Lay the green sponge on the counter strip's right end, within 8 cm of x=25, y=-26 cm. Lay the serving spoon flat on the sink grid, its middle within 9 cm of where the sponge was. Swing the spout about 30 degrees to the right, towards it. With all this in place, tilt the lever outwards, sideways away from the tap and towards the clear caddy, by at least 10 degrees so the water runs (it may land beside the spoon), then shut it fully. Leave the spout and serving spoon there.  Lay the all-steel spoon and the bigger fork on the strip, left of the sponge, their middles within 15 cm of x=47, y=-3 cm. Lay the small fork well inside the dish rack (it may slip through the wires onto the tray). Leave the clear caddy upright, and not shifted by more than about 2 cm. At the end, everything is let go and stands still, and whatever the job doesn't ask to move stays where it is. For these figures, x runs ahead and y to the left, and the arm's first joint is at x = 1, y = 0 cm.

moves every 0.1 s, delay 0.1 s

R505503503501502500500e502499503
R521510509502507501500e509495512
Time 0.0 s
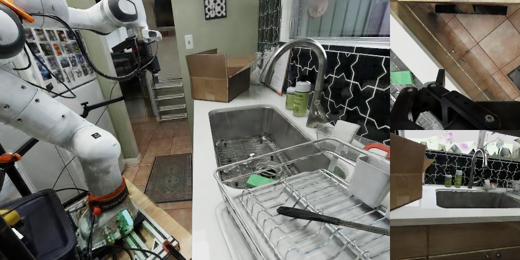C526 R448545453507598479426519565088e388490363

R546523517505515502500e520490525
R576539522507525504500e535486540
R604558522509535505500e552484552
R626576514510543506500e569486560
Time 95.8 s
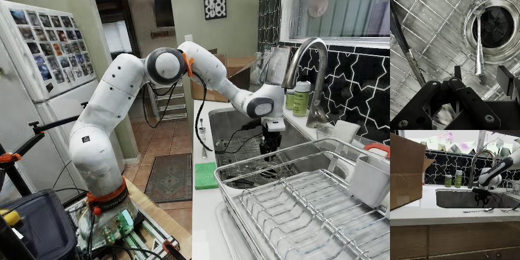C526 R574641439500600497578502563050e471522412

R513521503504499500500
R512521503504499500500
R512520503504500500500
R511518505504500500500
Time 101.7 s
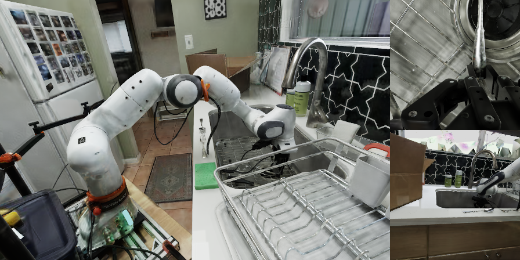C526 R584664435500600500574500567020e482541411

R498498499500500501480
R497498499
R497498499
R497498499
R498498499
R498492502496501498490
R499486504493502494490
R504478503488503491490
R508472500485503488490
R511470494485504488490
R514470488486504488490
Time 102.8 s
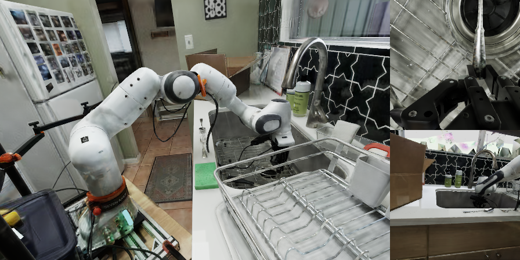C526 R586658437506599492575501566020e479539415

R515470483487504489490
R516470480489504490490
R512468484491504492490
R508466488492503493490
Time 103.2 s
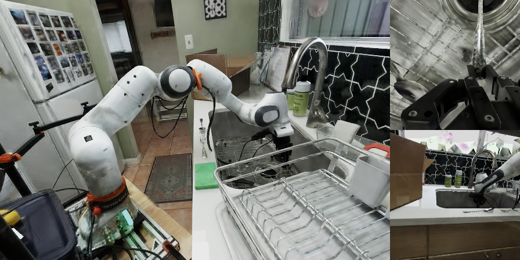C526 R591649434514597481577501564020e476537419

R499465496495503496490
R490466503496502498490
R488475503497502499490
R488485500497502499490
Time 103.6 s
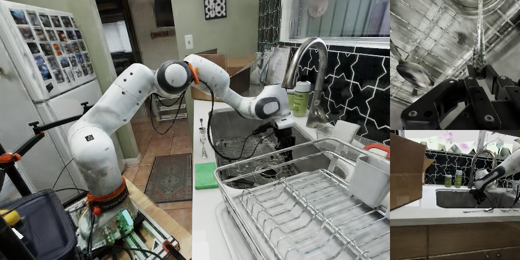C526 R593640434518596478578500563020e474534419

R490493496497502499490
R492498493497502499490
R494499493497502499490
R495498494497501498490
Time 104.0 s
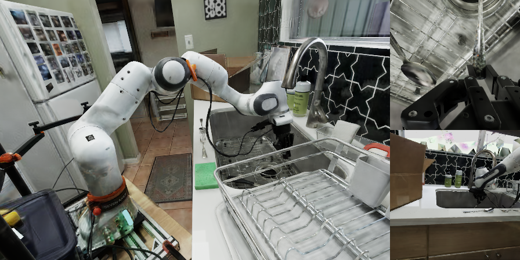C526 R592638435517596478578500562020e473531419

R496497497
R498497499
R500498501
hold
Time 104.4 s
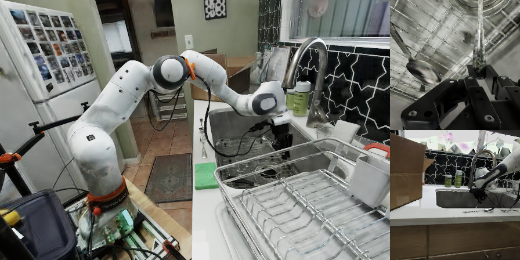C526 R590638433517595475579501561020e472530420

R502500500
R502501500
R502501500
hold
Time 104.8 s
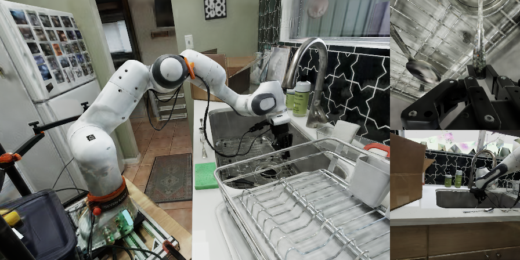C526 R590637433518595476579500561020e472529420

hold
R491488496
R480476491
R466460486
R453447483
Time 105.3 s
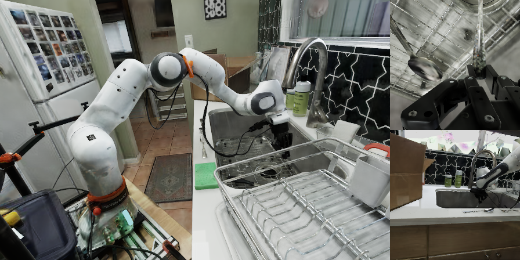C526 R589635432519595475579500562020e469526419

R446440480504502502490
R441437478507504503490
R441438473508505504490
R442439468508505505490
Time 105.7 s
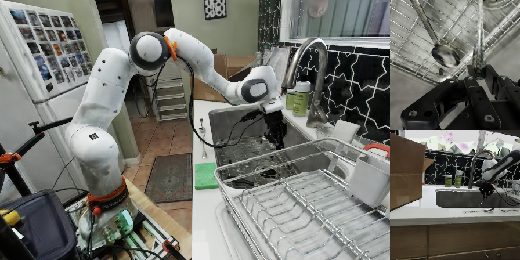C526 R578618426519595477580499560020e459510414

R445440464508505505490
R449440462509504505490
R454442458509504505490
R458442455509503505490
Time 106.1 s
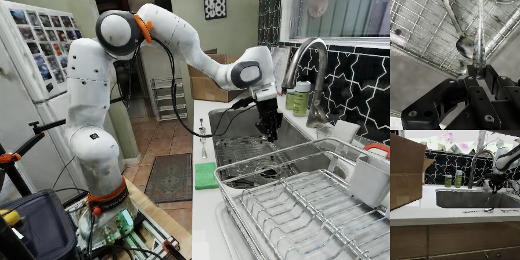C526 R566601415515597483584497555020e446496401

R464444450509503505490
R469446447508503505490
R475449442508503505490
R480452440508503504490
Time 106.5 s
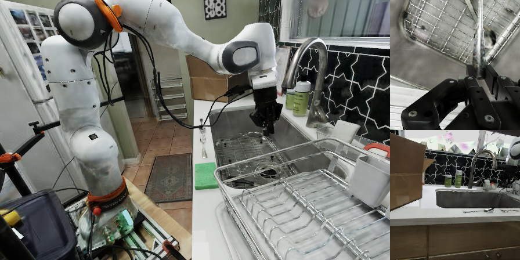C526 R556585399510599490587496549020e435489388

R486460445507502504490
R491466452507502503490
R495470460507501503490
R499477475505500503490
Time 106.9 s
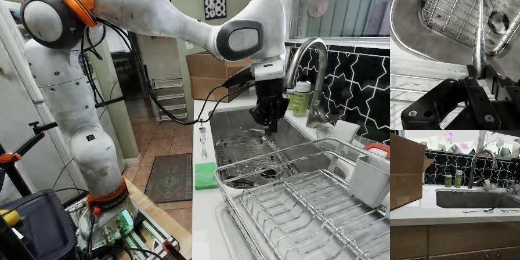C526 R552575382507600495589496546020e429487380

R503478474505501503490
R505478471505501503490
R507476463506501503490
R508479469505501503490
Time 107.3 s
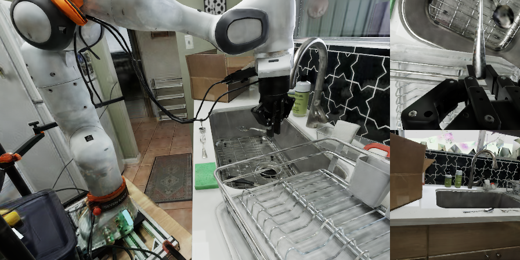C526 R550570371505600500590496543020e427486377

R510481467504501503490
R512483465504501503490
R514484461504501503490
R514486468503501503490
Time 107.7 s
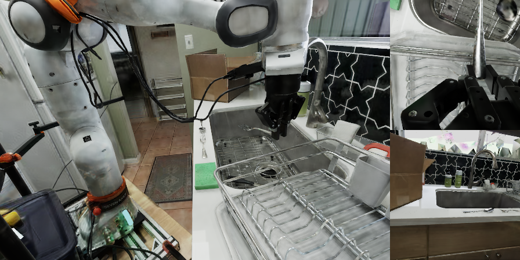C526 R549566360503600504591496540020e429487376

R515487466503501503490
R516488464504501503490
R518489458504501504490
R517491465503500503490
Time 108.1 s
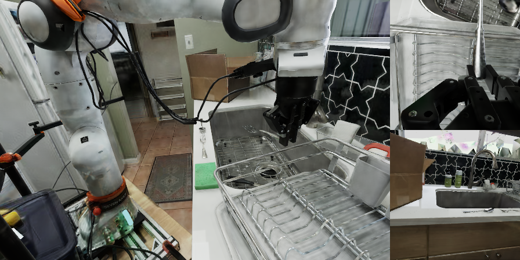C526 R550564349501600508593496537020e434488377

R518494464503500503490
R518496464503500503490
R519498459503500503490
R518497466502500503490
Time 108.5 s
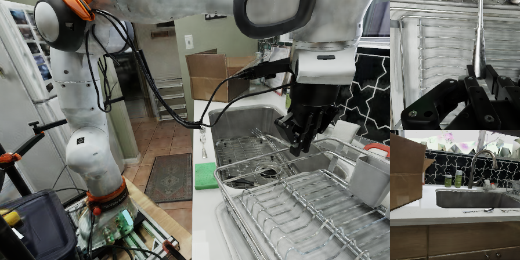C526 R551564339499599511594497535020e441490378

R517502465503500503490
R517506465503499503490
R517509460504500503490
R516508467503499503490
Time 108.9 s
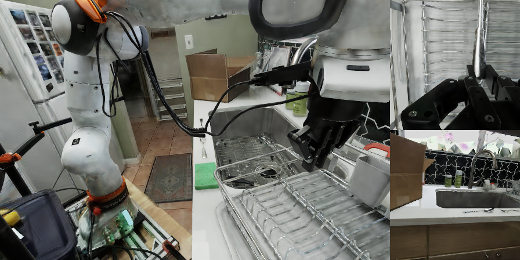C526 R552566326497599515595498531020e450495376

R514514469503499503490
R512521471502498502490
R511526470503498502490
R511521478503498501490
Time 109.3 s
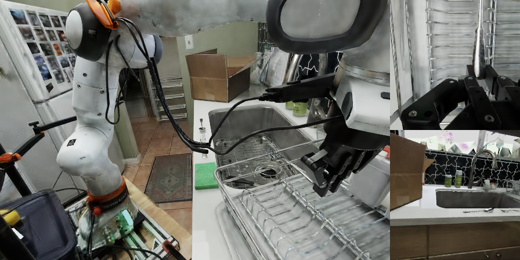C526 R552570316495599516596500529020e457500374

R508526483502497501490
R506531488502497500490
R504537490502497499490
R506531493502497498490
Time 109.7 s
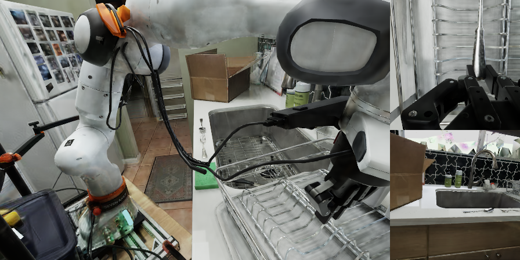C526 R550579309492598517596503529020e462503371

R506531497502497498490
R508528500502497497490
R509526502502498497490
R509524502502498497490
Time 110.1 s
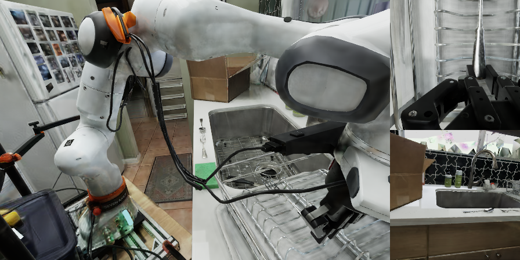C526 R549588307491598518596503529020e463505371

R509520502502498497490
R510516501501498497490
R511514501501498497490
R511512502501498497490
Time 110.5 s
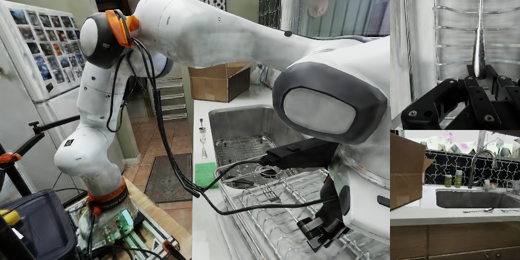C526 R548594307491598518596503529020e464505371

R512512502502498497490
R512512502502498497490
R512512501502498497490
R512509501501498497490
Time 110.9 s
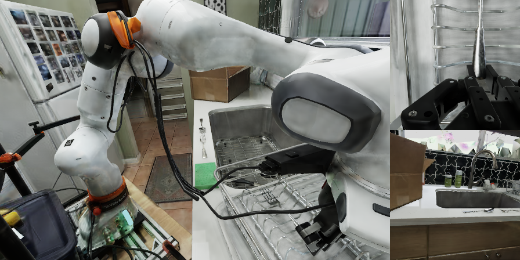C526 R548597307491598518596503529020e464505371

R512507501501498497490
R511504501501498497490
R511503501502498497490
R511502501502498497490
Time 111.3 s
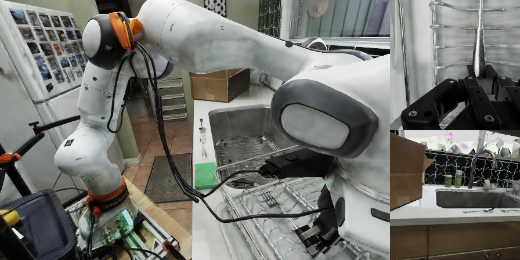C526 R548598307492598518596503529020e465506371

R510502500501498497490
R508501498
R505500498
R503499498
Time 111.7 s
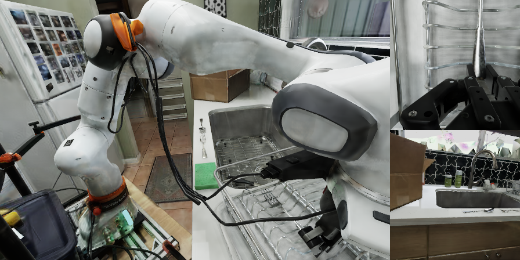C526 R550599308494598519595500531020e465506371

R502499498
R501499499
hold
hold
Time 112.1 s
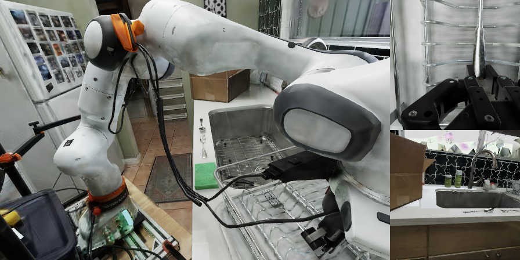C526 R551599307494598518595500531020e466507371

hold
hold
R499498501501500501521
R499497500501500501521
R499481501501500501521
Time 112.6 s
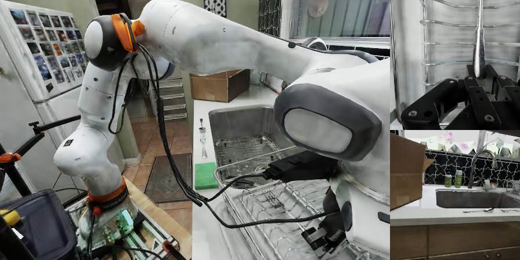C526 R551599307494598518595500531023e466507371

R499466501501500501514
R498448501500500501505
R496435501
R493427501
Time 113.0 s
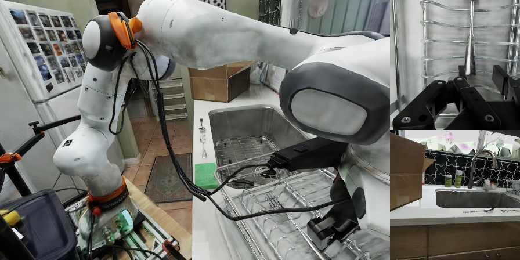C526 R553591307495598519595499532041e465506370

R491424501
R491429500499502502500
R491436499499502503500
R492458498498503503500
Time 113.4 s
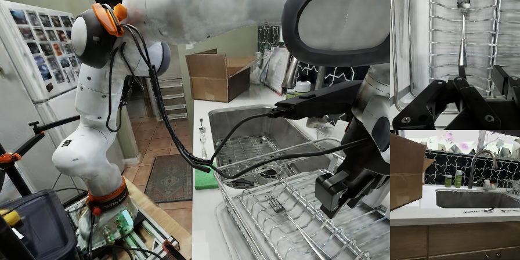C526 R553569308496598520594497533041e462504368

R493478497498503504500
R493493498498502504500
R493499498498502504500
R494501498498502504500
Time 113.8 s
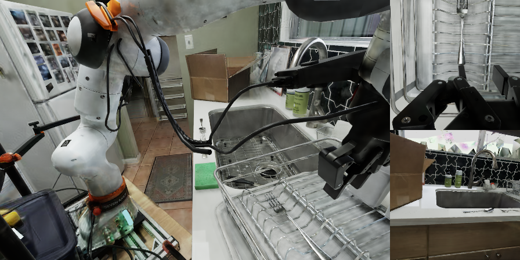C526 R553561308496598521594497533041e461504367

R494500498498502503500
R496500499498502503500
R498499500
hold
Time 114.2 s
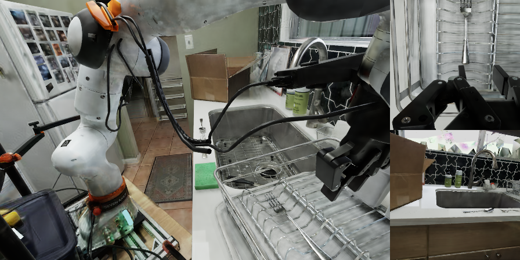C526 R551562307494598519595500531041e461504367

hold
hold
hold
hold
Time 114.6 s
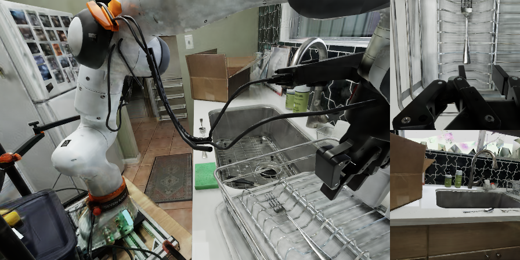C526 R551561307493598519595501531041e461504367

hold
hold
hold
hold
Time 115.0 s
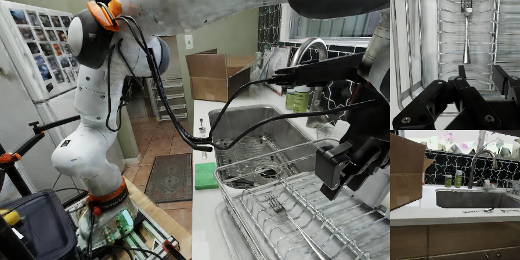C526 R551561307493598519595501531041e462504367

hold
hold
hold
hold
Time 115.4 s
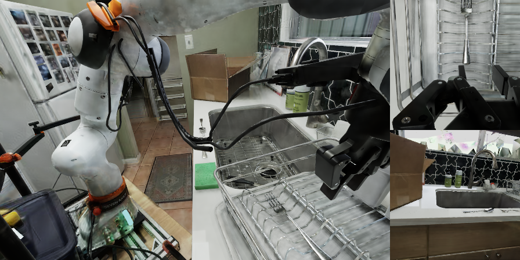C526 R551561307493598519595501531041e462504367

hold
hold
hold
hold
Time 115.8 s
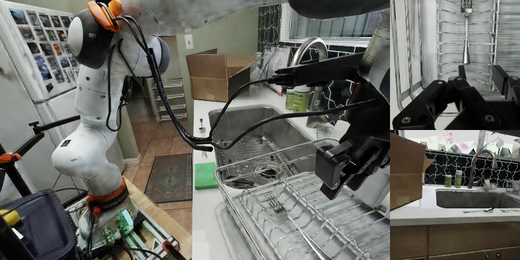C526 R551561307493598519595501531041e462504367

done
